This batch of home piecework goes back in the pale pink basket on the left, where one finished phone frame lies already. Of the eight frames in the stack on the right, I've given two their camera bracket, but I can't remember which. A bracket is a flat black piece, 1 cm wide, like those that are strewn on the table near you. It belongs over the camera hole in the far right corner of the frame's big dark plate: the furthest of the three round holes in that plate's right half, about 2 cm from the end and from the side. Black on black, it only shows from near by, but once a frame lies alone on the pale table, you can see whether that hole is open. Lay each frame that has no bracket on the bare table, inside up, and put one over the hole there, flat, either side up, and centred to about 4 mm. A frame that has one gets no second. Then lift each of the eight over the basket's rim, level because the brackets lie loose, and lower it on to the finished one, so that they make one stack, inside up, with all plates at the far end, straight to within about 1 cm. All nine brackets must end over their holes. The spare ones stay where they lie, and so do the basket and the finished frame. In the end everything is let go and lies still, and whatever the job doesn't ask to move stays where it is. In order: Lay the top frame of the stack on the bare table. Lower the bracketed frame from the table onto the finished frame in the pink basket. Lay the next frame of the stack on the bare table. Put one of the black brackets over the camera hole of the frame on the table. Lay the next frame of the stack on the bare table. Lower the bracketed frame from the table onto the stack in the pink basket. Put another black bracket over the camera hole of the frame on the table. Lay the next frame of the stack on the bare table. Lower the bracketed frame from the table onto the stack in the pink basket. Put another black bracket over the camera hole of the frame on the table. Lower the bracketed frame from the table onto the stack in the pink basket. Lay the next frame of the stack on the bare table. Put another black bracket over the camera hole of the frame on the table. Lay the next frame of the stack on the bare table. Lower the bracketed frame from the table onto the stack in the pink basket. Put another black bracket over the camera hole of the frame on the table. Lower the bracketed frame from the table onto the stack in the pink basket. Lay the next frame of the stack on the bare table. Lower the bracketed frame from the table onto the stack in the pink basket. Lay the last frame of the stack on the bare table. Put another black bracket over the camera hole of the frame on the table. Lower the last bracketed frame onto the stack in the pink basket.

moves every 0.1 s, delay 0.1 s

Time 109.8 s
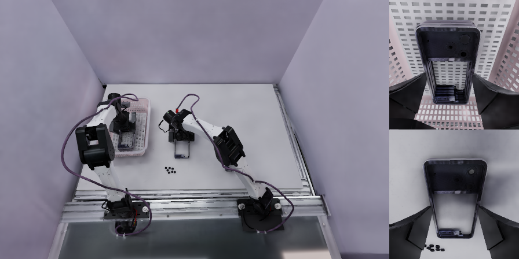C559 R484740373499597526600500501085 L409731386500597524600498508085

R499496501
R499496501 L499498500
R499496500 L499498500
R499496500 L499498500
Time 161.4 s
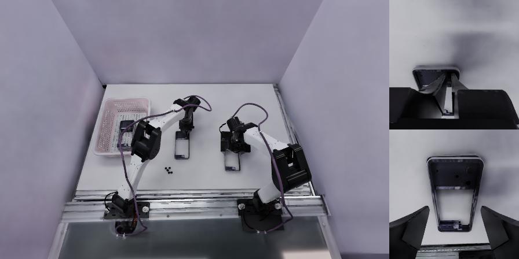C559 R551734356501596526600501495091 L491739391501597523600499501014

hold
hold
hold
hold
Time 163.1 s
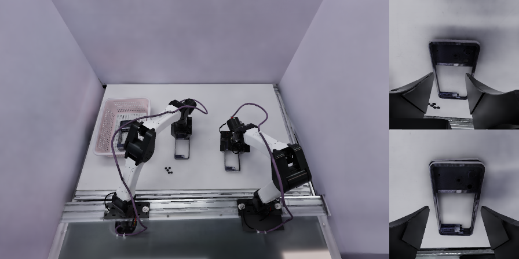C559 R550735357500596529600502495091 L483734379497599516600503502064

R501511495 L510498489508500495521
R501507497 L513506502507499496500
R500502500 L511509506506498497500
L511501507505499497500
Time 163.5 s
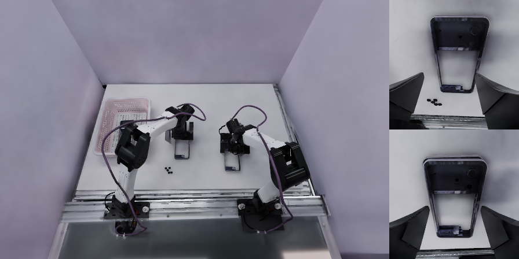C559 R551738356501597526600501495091 L482735373499598519600500501091

L511497507505499498500
L510495505504499498500
L509495503503499499500
L508495502
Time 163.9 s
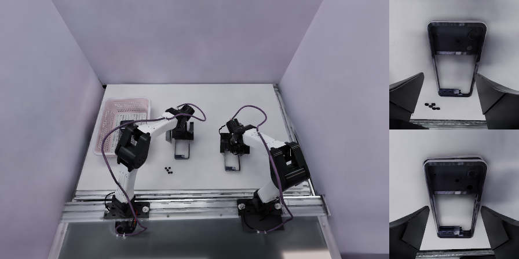C559 R551738356501596526600501494091 L483736374501598522600499501091

L507495502
L507495502
L505495503
L504495504
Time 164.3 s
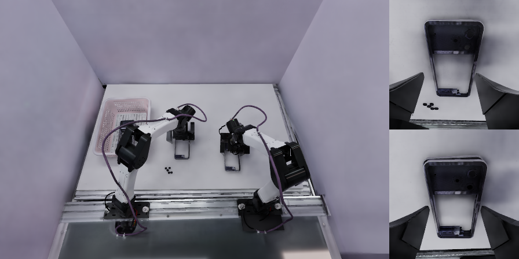C559 R551738356501596526600501494091 L484736373501598522600499501091

L502495504
L502495504
L502497503
L501498502
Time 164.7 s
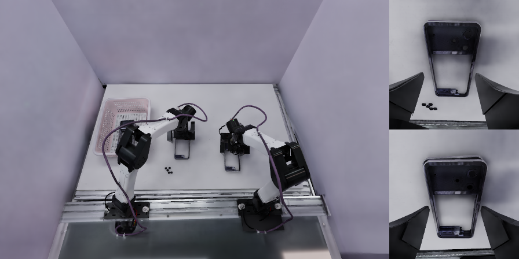C559 R551738356501596526600501494091 L485735374501597523600499502091

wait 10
L499502499500501500500
L500503499500502500500
L500507500
L500511499
L500514500
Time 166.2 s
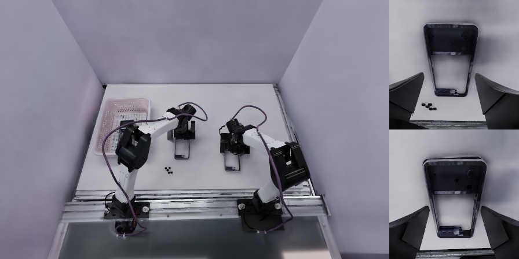C559 R551738356501597526600501494091 L485734375501597524600498502091

L499518499
L498519497
L497520496498502501500
L497517496498502501500
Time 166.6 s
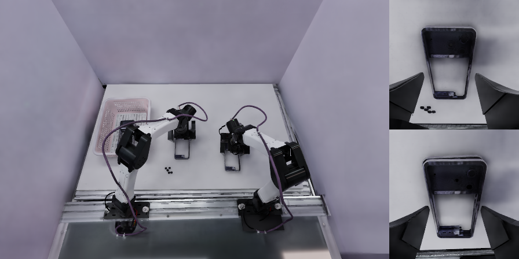C559 R551738356501597526600501494091 L486735376503597526600497502091

L497516496498502501500
L497516495497502502500
L497516494497501502500
L497515494497501502500
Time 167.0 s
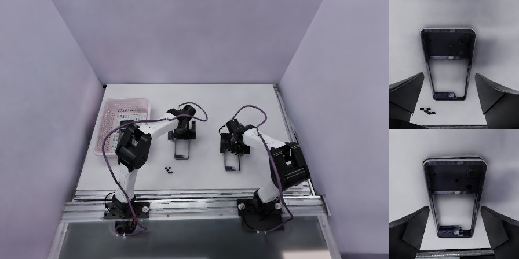C559 R551738356501597526600501494091 L486736376503596526600497501091

L497515495497501502500
L497513495497501501500
L498510496
L499504498
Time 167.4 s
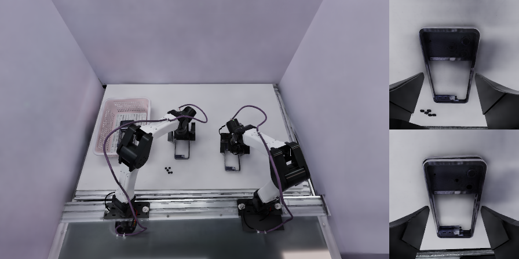C559 R551738356501597526600501494091 L485739375501597524600498501091

hold
L502498501
L502498500
L501498500
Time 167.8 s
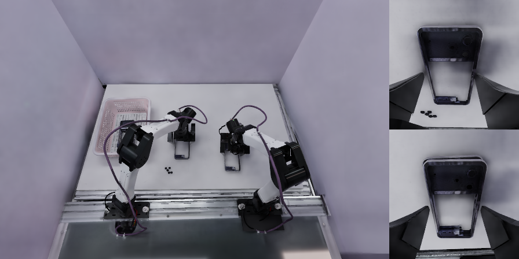C559 R551738356501596526600501494091 L485740374501597524600498500091

hold
hold
hold
hold
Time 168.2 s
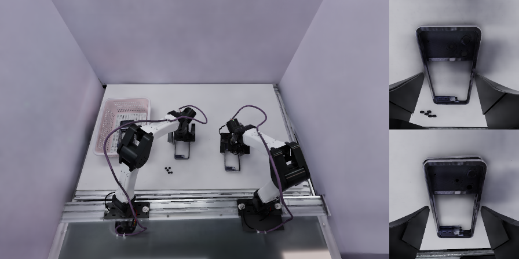C559 R551738356501596526600501494091 L485740374502597523600498500091

hold
hold
R500500500500500500493 L500498500501500500493
R500500500500500500493 L500499500501500500493
R500500500500500500494 L500499500501500500494
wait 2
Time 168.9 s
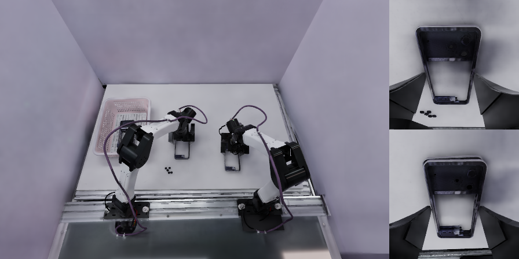C559 R551738356501596526600501494085 L485740374502597523600498500085

hold
R500500500500500500494 L499498500500500501494
R500500499500500500494 L500498501501500500494
R500500500500500500495 L500497501501500500495
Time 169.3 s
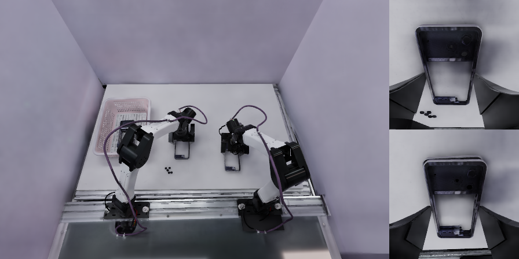C559 R551738356501596526600501494082 L485740374502597523600498500082

L500497501
L500497501
L499497501
R500500500500500500486 L499498501501500500486
R500500500500500500486 L499497501501500500486
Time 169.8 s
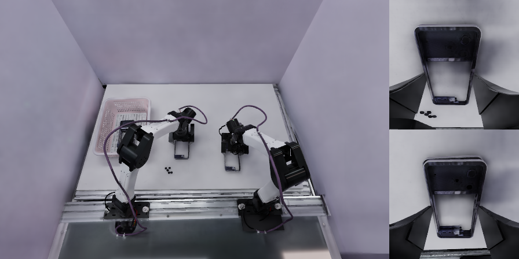C559 R551738356501596526600501494081 L485740374502597523600498500081

R500500500500500500487 L500498501501500500487
L500498501
L500498501
R500497500 L500493501
R500493500 L500489501
R500482500 L498470501
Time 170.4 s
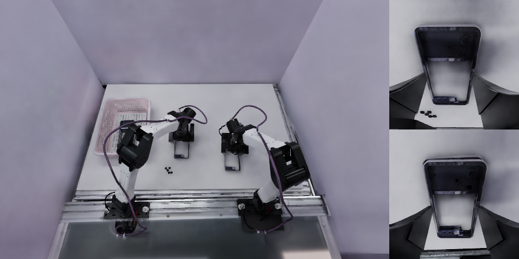C559 R551738356501596526600501494080 L485740374502597524600498500080

R500472500 L496452500
R496472500 L478430504499499501490
R491476500 L461415507
R470487503 L433418508499498501490
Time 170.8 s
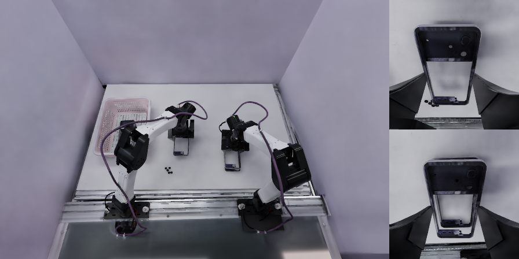C559 R550731357501596527600501494080 L484727376503597526600497499080

R450495507 L413427506496497502490
R429500513498500500490 L406453503494498502490
R421504516498500500490 L410474501493501502490
R420504517 L415493501493503501490
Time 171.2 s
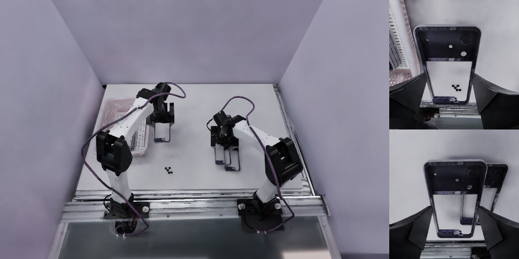C559 R533728361499596528600501499080 L458705382500595530600498507080

R420503518499502500490 L418501502493504500490
R421504518498502499490 L419513504494504499490
R423507517498502498490 L419523505494504498490
R431513514497502497490 L430540505495504497490
